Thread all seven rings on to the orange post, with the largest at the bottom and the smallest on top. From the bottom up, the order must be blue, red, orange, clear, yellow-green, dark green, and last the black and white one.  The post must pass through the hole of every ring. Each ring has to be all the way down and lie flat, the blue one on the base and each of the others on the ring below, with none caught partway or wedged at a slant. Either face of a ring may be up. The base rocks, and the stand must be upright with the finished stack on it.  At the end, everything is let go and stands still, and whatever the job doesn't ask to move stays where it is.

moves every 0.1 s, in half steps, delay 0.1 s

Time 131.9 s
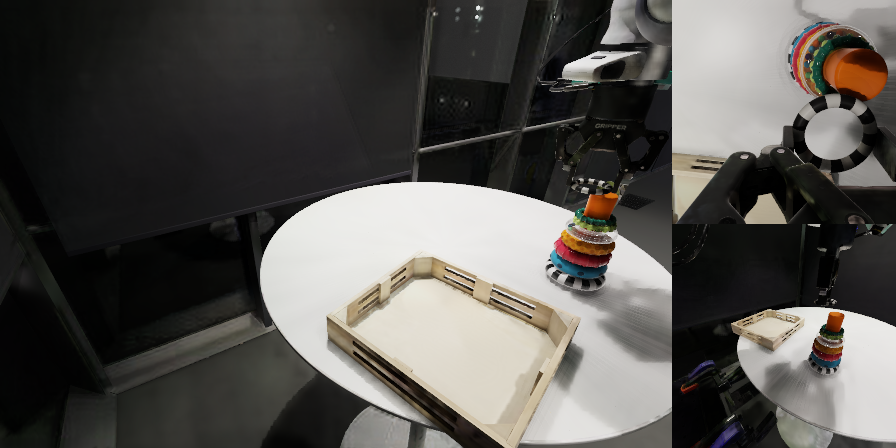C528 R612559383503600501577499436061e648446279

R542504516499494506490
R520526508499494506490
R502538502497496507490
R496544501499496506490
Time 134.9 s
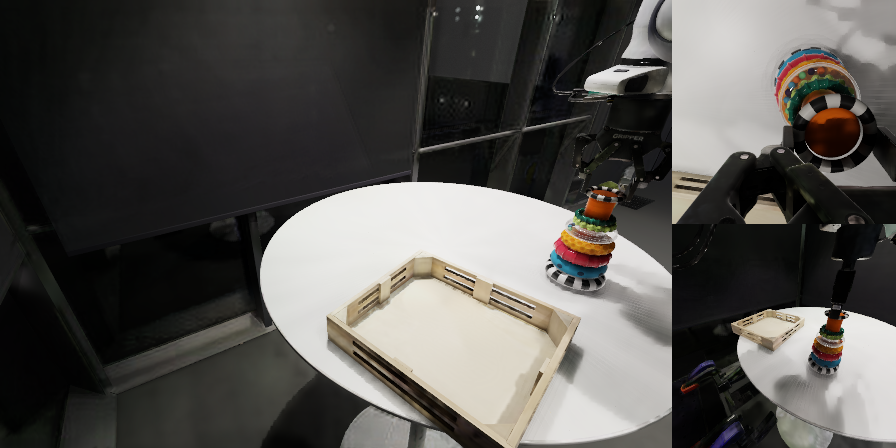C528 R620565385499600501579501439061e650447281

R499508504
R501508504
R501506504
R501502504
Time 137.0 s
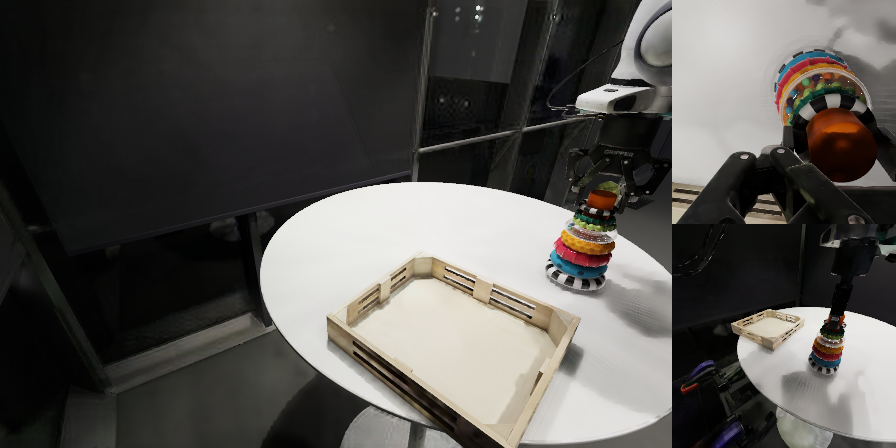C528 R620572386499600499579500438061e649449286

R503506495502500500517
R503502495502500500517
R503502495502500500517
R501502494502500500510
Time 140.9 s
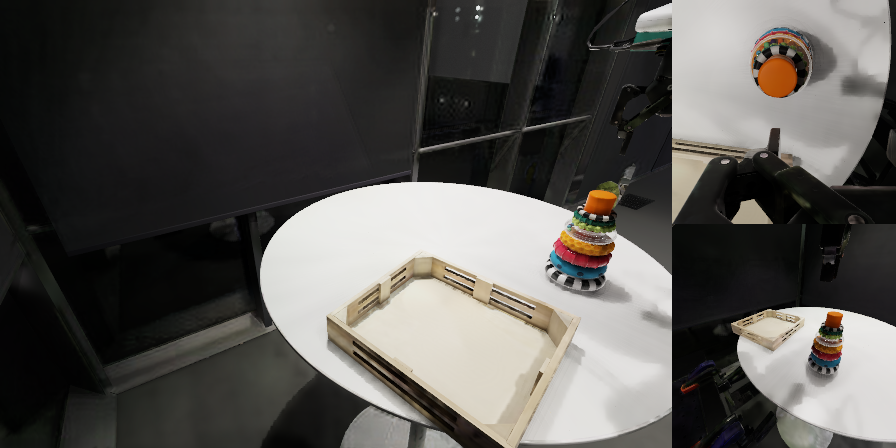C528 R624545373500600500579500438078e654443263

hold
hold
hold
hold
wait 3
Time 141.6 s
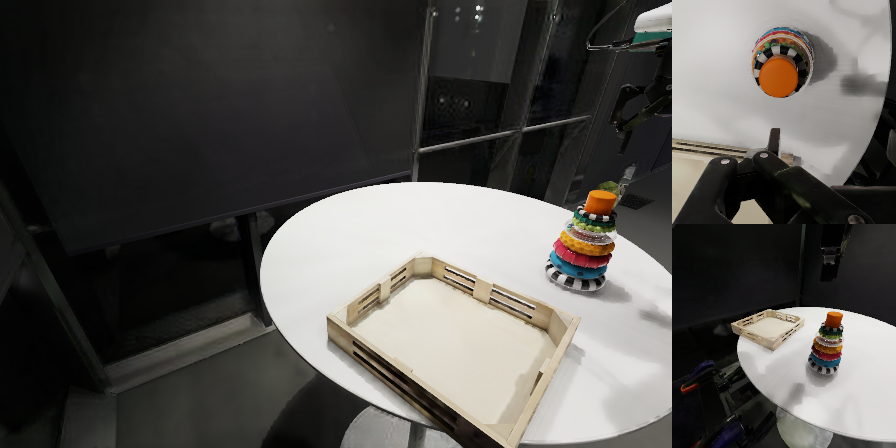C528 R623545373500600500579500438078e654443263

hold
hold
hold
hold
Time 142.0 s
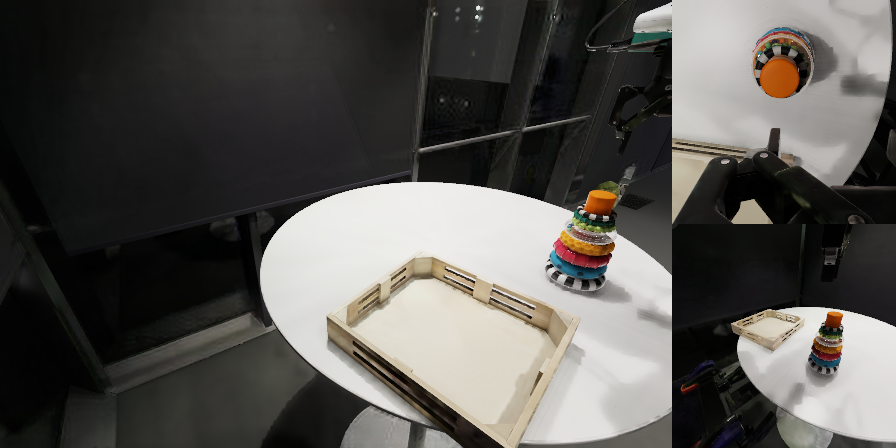C528 R623545374500600500579500438078e654443263

hold
hold
hold
hold
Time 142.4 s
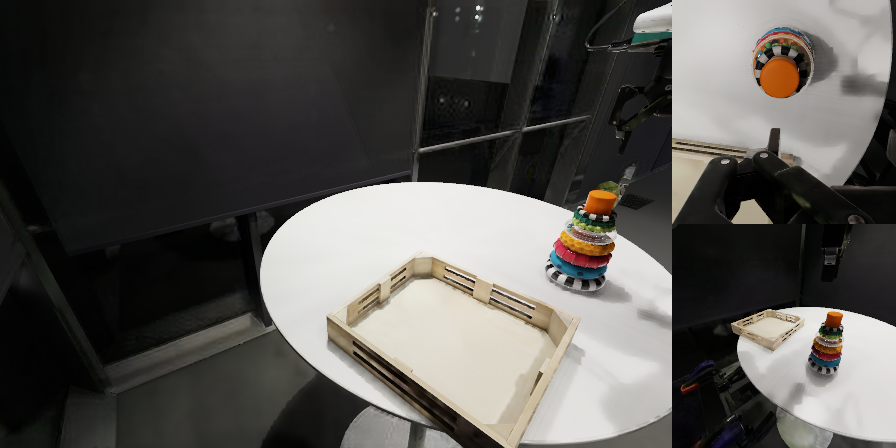C528 R623545374500600500579500438078e654443263

hold
hold
hold
hold
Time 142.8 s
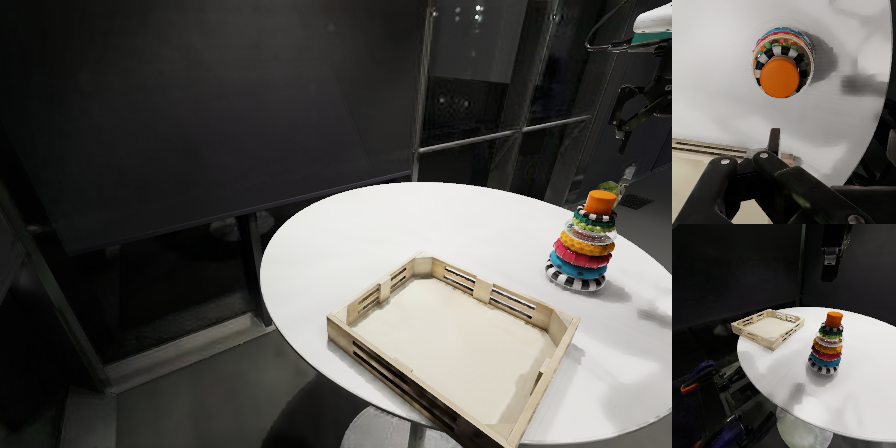C528 R623545374500600500579500438078e654443263

done
